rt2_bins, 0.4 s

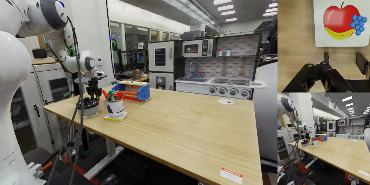R 605 409 19, 0 0 -100, -2 100 0, 54. Camera -20 -415 348, 79 55 -29, 55 -83 -6

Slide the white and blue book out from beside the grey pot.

0 108 128 133 128 128 126 99
